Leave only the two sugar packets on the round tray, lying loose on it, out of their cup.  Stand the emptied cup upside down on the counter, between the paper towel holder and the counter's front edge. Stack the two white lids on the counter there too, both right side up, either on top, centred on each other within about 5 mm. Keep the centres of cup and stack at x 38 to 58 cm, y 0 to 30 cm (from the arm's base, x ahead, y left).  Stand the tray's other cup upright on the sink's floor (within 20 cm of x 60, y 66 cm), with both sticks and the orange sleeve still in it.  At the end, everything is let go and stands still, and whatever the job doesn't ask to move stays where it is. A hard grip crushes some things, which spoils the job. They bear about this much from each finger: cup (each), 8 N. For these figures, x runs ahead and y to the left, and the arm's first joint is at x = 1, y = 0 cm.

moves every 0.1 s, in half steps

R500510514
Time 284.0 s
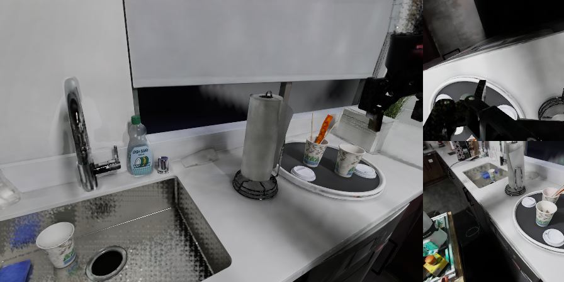C525 R593533346523597507404524486088e646462243

R502522530500500502500
R503538552502498504500
R505550572502498506500
R507558584500496506500
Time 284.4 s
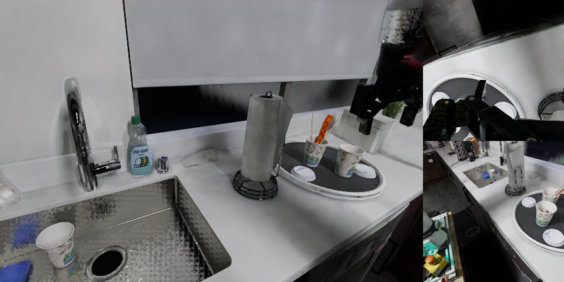C525 R592538352520598508403521487088e645461247

R509560588500496506500
R509560590500494506500
R507558590500494506500
R507558588500494506500
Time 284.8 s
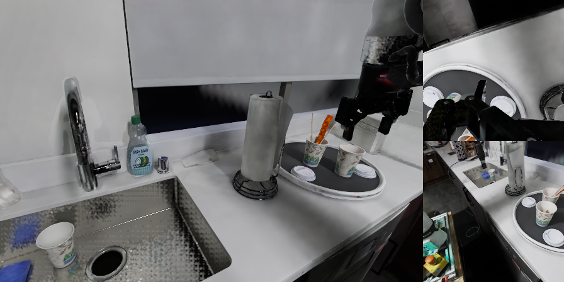C525 R593547364516598509403517486088e642458256

R505556588502494506500
R505556590502494506500
R503554592502494506500
R503552592500494506500
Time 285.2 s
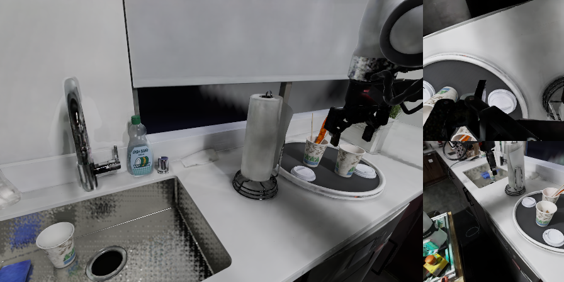C525 R594556375512599510402514485088e639457266

R503552596500494506500
R503552598502494506500
R501552600502494506500
R501554598502494506500
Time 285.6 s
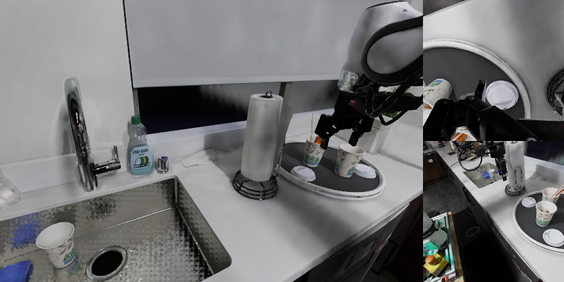C525 R595565387508599511402510483088e637458278

R501554600502494506500
R501554600502494506500
R503554600502494506500
R503554602502494506500
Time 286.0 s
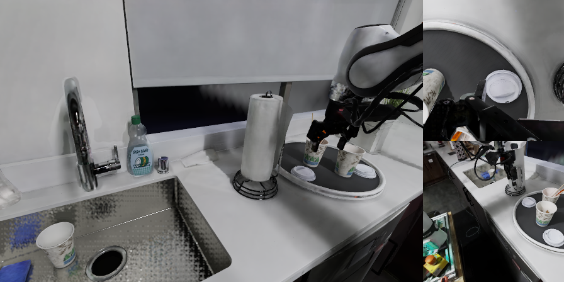C525 R595573398504599512402507482088e635460290

R503554602502494506500
R501556602500494506500
R499556602500494508500
R499560598502494508500
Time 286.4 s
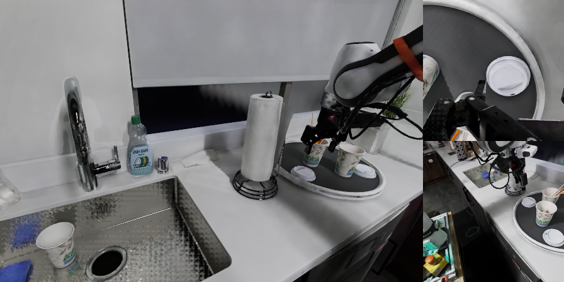C525 R596582410502599513402504480088e633464302

R497562592502496508500
R495548570500496508500
R493544556500498506500
R493540544500498506500
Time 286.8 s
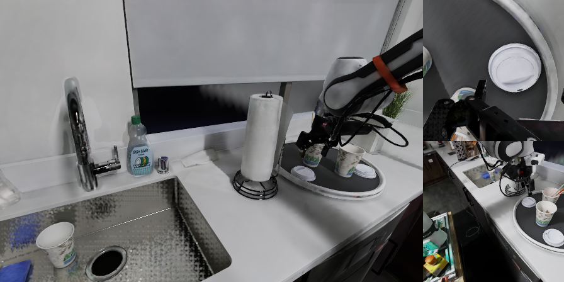C525 R597590418500599513402502479088e632469312

R492536538
R494534534
R496522528
R496518524
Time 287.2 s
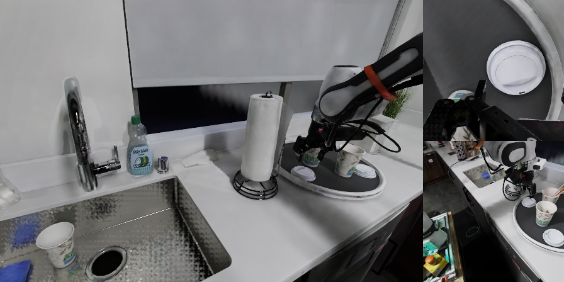C525 R596596421499599512402501479088e631472316

R498516522
R498514520
R498516518
R498518518
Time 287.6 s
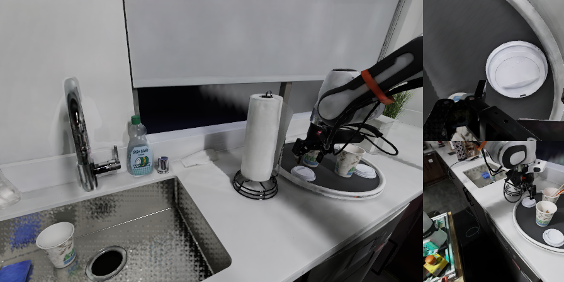C525 R596598421498599512402501480088e631473318

R498516518
R500510518
R500504518
R500500518
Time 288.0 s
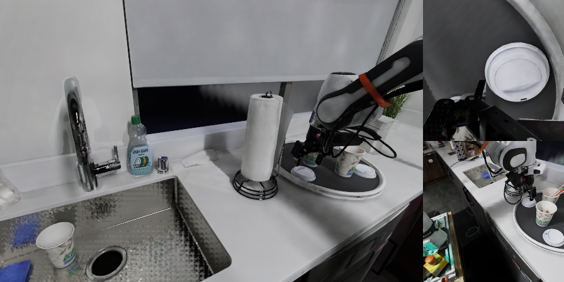C525 R596600421498599512402501480088e631474319

R500498516
R500498516
R500498514
R498500508
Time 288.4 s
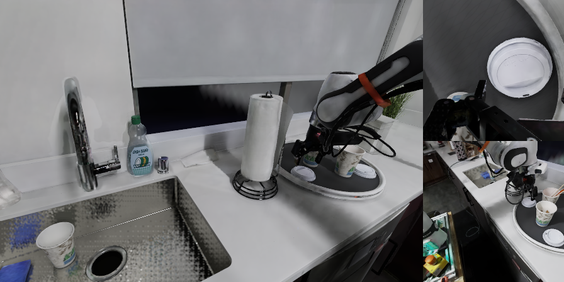C525 R597600423498599513402501479088e631474320

R496500504
R496502500
hold
hold
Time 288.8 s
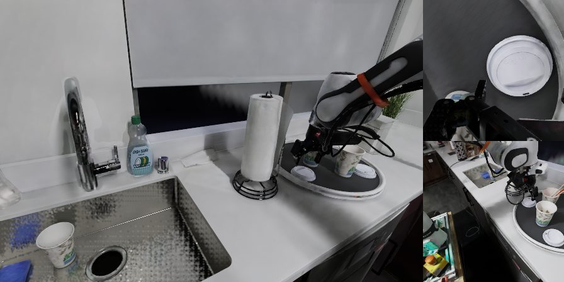C525 R596600424497599513402500479088e631474320

hold
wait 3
R500514498
R500526498
R500530498
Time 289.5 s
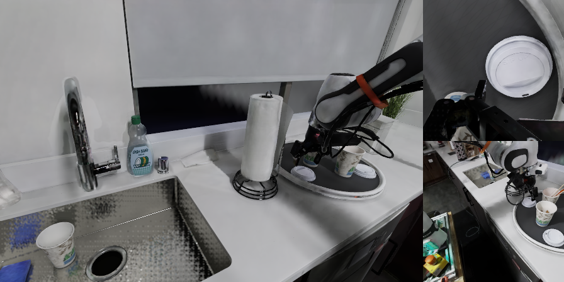C525 R596602424497599513402500479088e631475321

R500534498
R500532498
R500526498
R502524498
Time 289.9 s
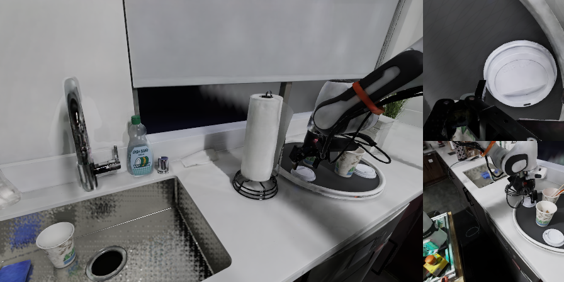C525 R596606423497599513402500479088e630477323

R502516498
R502516500
R502516500
R502516500
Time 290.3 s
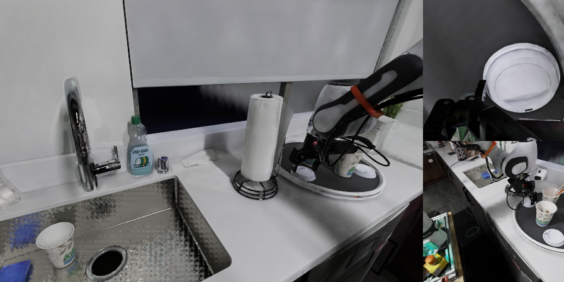C525 R596608423497599513402500479088e630478324

R500512500
R500508500
R500504500
hold
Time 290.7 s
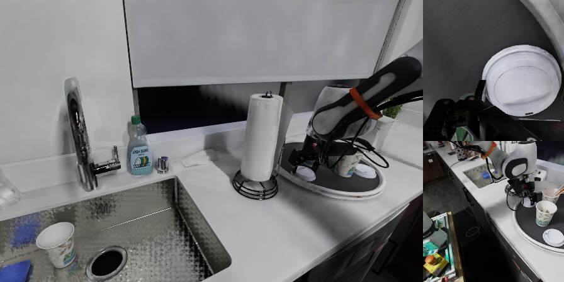C525 R596610423497599513402499479088e630478325

hold
hold
R502500500502500498478
R502500500502500498478
R502500500502500498481
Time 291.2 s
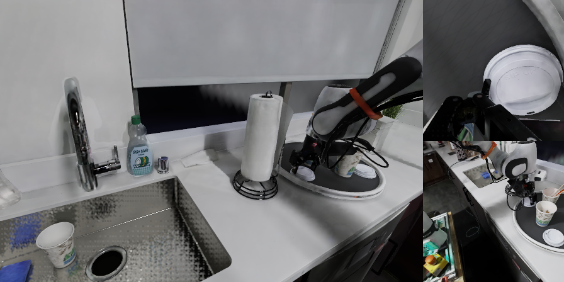C525 R596610424497599513402500478076e630478324

R502500498500500500490
R502484496500502500490
R502468496500502500490
R502432496
R502394496
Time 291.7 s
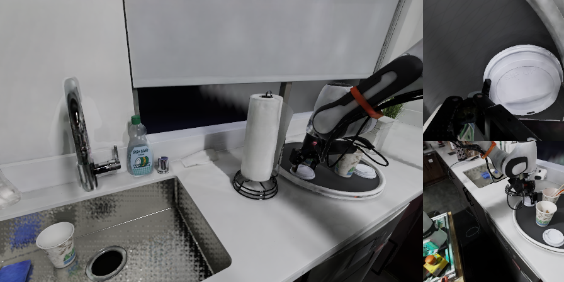C525 R596607425497599515402500478076e630477323

R504404490
R504426486
R502458480
R500482478494500502490
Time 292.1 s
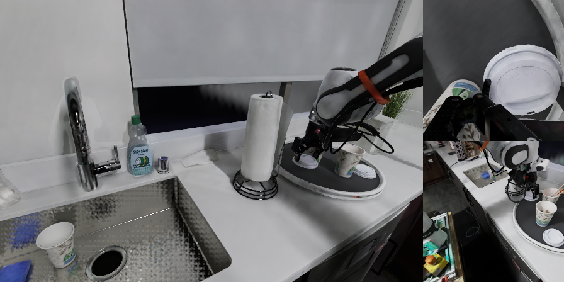C525 R596597426498599516402501478076e631474319

R500494478494500502490
R500494478494500502490
R498492482494500502490
R500490486
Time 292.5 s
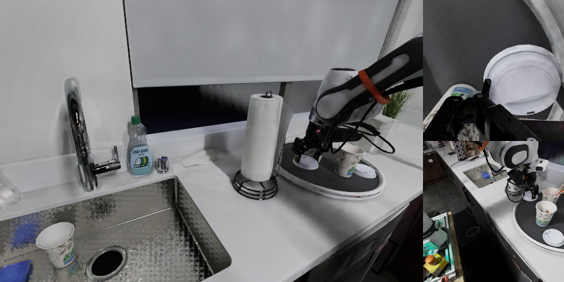C525 R596597424498599514402501479076e631474319

R500490490
R500492494
R500496496
R500500500
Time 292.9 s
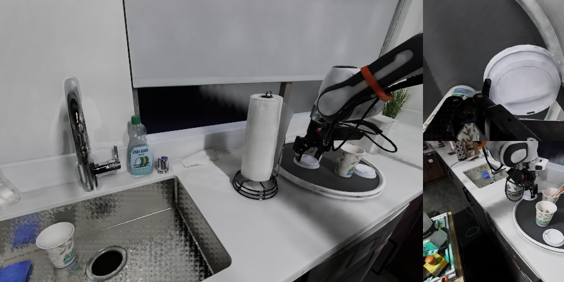C525 R596596423497599513402500479076e631473318

hold
R500504502
R500504502
R500502502
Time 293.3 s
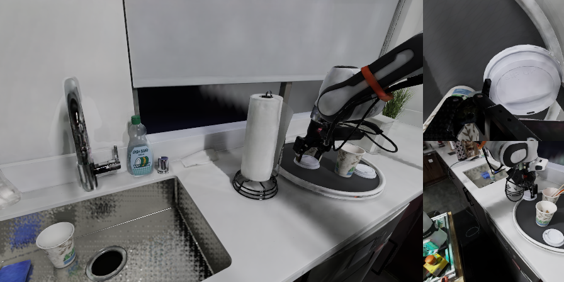C525 R596596423497599513402500478076e631472317

R500502504
R500502504
R500502504
R500502504
R500502486
R502502468
R499504440
R497500420
R493496406
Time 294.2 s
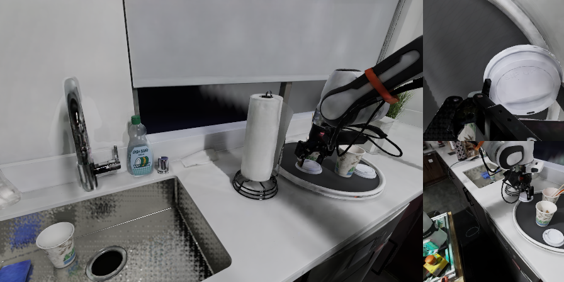C525 R596598417497599511403500478076e632471316

R489492398
R483492396506504500490
R477492396506504500490
R469494398506506502490
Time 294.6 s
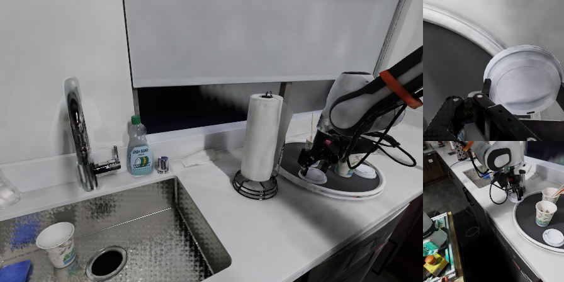C525 R594599404497599511403500476076e632467308

R463494402506506502490
R457494409506506500490
R451496413506506500490
R443496419506504500490
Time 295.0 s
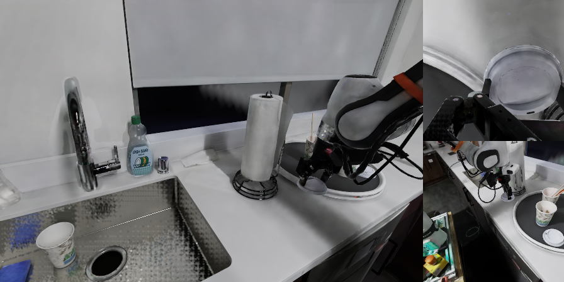C525 R586599388497599511403499477076e631463300

R439498425506504500490
R437498433506504500490
R435498437506504500490
R433500441508502500490
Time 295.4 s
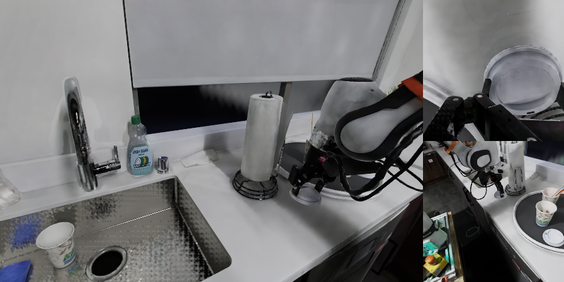C525 R578600379496599510403499477076e629462296

R431500443508502498490
R429502441508502498490
R429502441506504500490
R429510445506504500490
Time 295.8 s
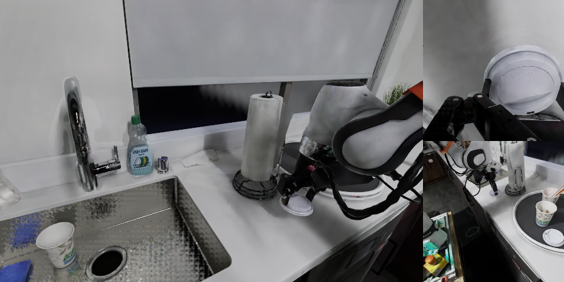C525 R566601368497599511403500477076e627462294

R435516451506504500490
R452518467506504500490
R462532478506502502490
R472542488504502502490
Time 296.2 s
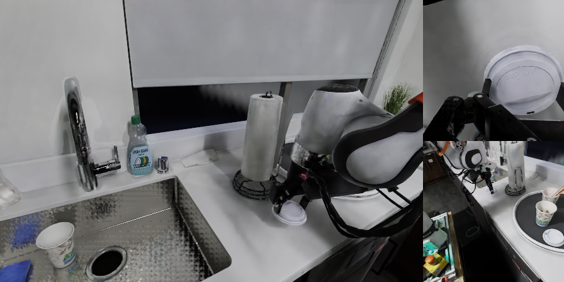C525 R560603362498599512403501477076e625462294

R476548492
R476548494
R478536498
R480530502
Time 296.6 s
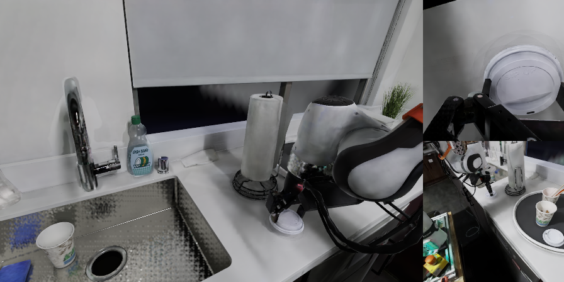C525 R559608360498599511403501477076e623464298

R484526508506502502490
R484524510506502502490
R484526510504504502490
R484528508
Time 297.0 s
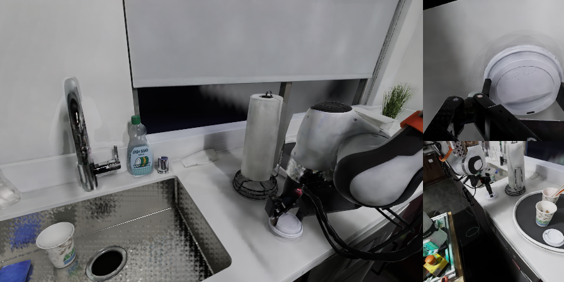C525 R558611359498599512403501477076e622465300

R484526510
R484520510
R482514512
R482510512
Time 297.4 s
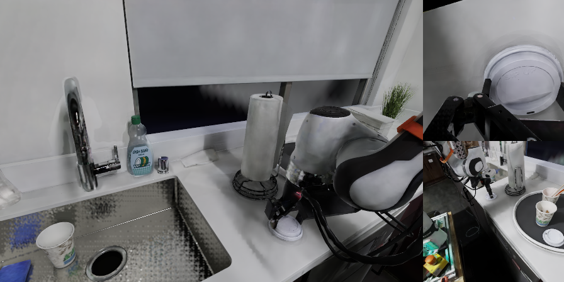C525 R559613359498599511402501478076e621466301

R482506512
R482506510
R482506510
R486506508
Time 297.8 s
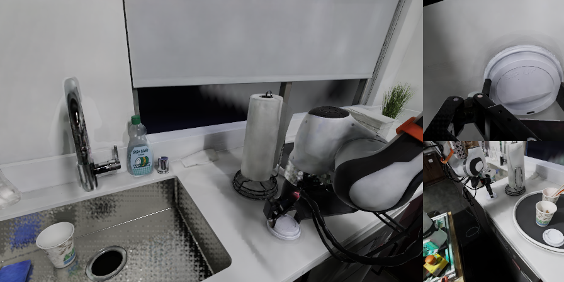C525 R557614360498599513402501478076e620466302

R490506506
R496504504
hold
hold
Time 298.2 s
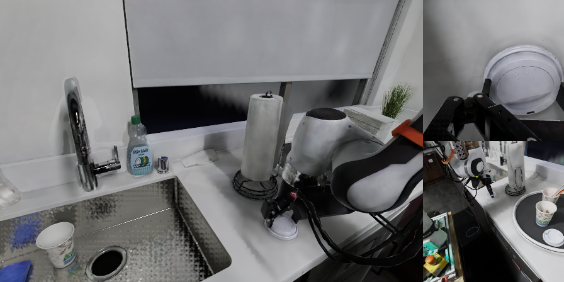C525 R556614361497599513402500479076e620467303

hold
hold
R502498498500498500514
R502498498500498500512
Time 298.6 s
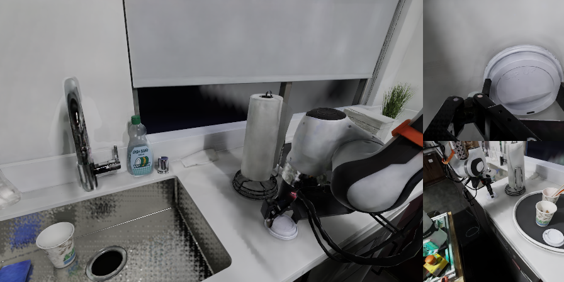C525 R556614361497599513402500479080e620467303

R502498498500498500512
hold
R502480498
R502464498
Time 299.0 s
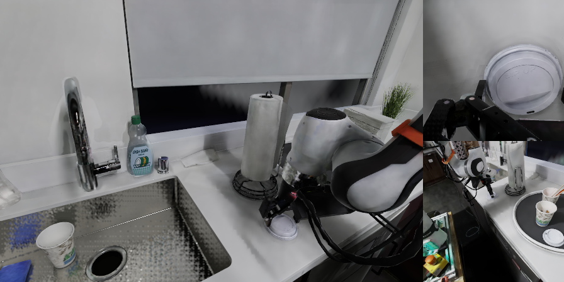C525 R556614361497599513402500479088e620467302

R514424504
R526388508500494500500
R554388517500488498500
R578404521500484496500
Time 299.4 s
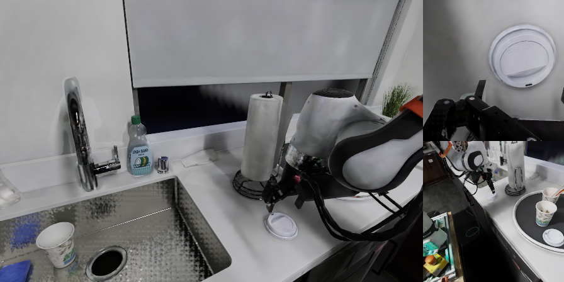C525 R558603365496599514403499476088e624463296

R596432521498480496500
R602456519496480496500
R602468519494478496500
R602472521494478496500
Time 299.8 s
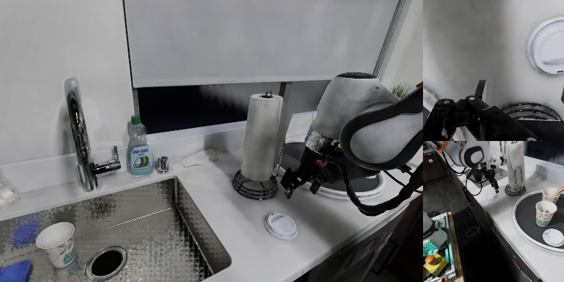C525 R569596370496599514405500468088e629460290

R598472523496478498500
R596470523496478498500
R594468521496478498500
R592468521494478498500
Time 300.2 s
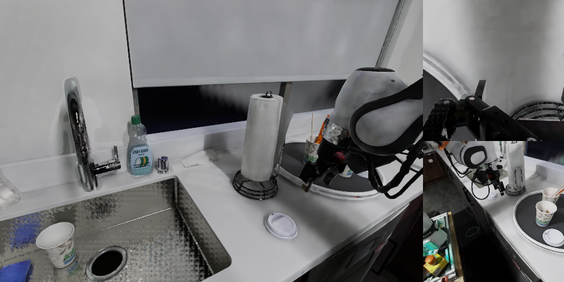C525 R583594377496599513409502458088e632459288

R592466521494478500500
R590466521494478500500
R588466523496478500500
R584466525496478502500
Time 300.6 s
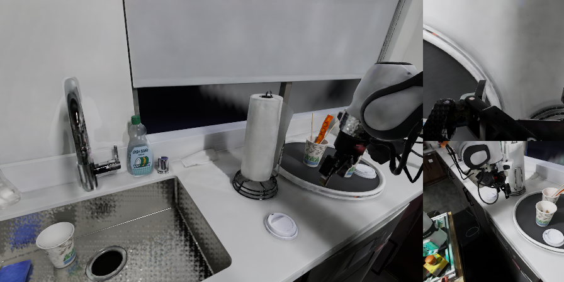C525 R598590383496599512415503448088e636459286

R582466527494478502500
R580466531494478502500
R578466533494476502500
R576466533494476502500
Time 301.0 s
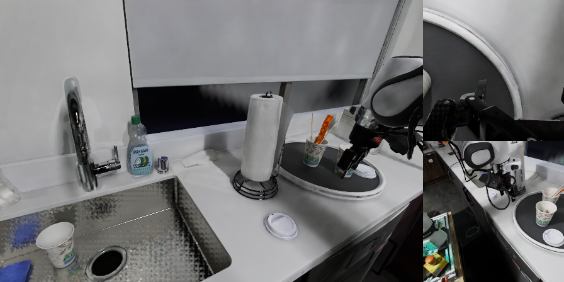C525 R610587388496599511420504440088e638459286

R576466533494476504500
R576468535494478504500
R576470537494478504500
R575472539494478504500
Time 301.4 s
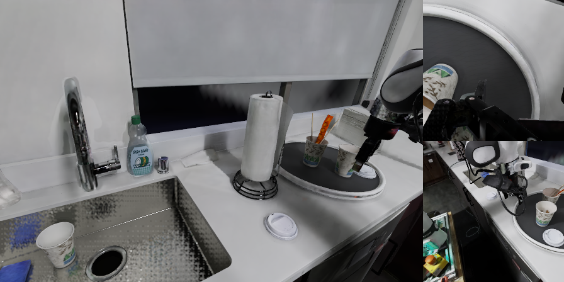C525 R625583395496599510428504431088e640459287

R573474541494476504500
R573478543494476504500
R571480545494476504500
R571482547494476504500
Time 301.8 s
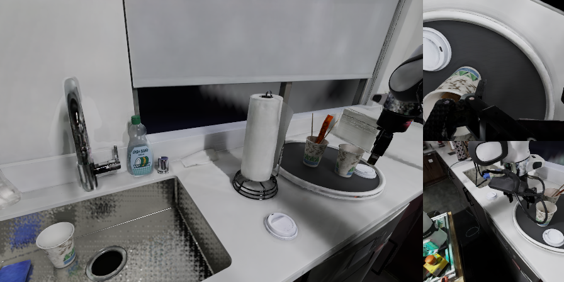C525 R638579400496600509436505423088e642459289

R569488553494476506500
R567492559494476506500
R563502567494474506500
R559510575494474506500
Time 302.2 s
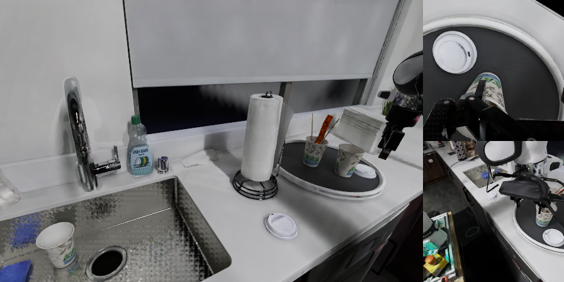C525 R649577408496600508445504417088e643461296

R549522581494474506500
R543530585494474506500
R537536590494472506500
R533540592494472506500
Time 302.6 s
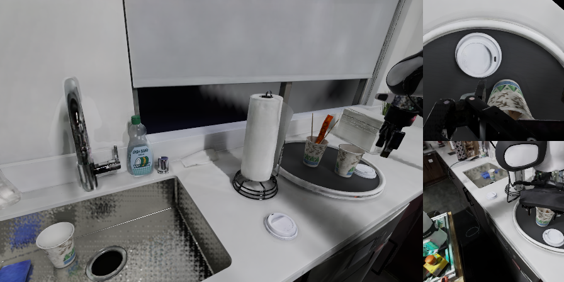C525 R657581417496600506454504411088e644465306

R529546592494474506500
R525548586494476506500
R513538568496482508500
R505540552496486508500
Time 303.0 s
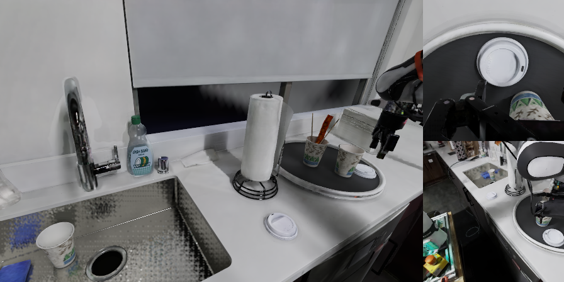C525 R663588428498600504464503407088e645472318

R499538540496490510500
R494536532498492510500
R492532528498492510500
R492522522498494510500
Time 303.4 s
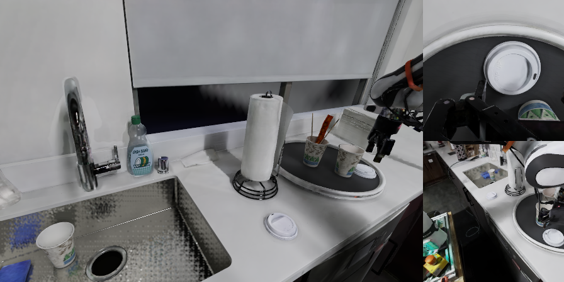C525 R665594432498600502468501405088e645477324

R490518518500496510500
R488514516500496510500
R486514514500498510500
R486516514502498510500
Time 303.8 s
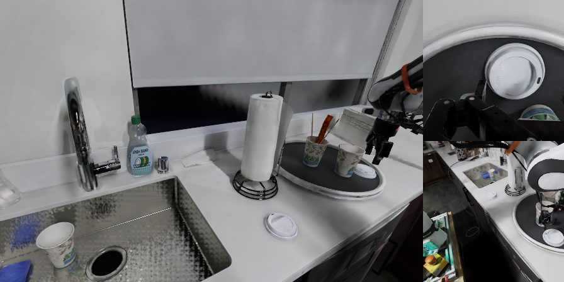C525 R665597432498600501469500405088e645479326

R488518514502498510500
R488518514502498510500
R488512514504498510500
R488506516504498510500
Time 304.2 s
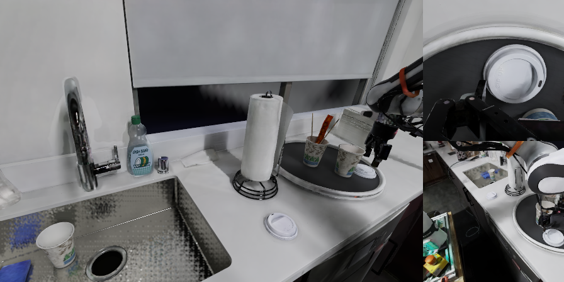C525 R665600432498600500469500405088e646480328

R488500516504498510500
R488498514504498510500
R488498514504498510500
R488498514504498510500
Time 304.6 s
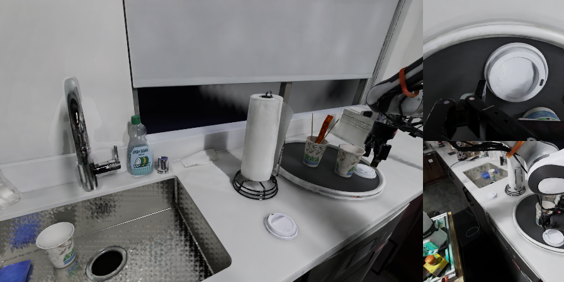C525 R664600433497600501470500405088e646480328

R492498512502500508500
R496500508
R498502504
hold
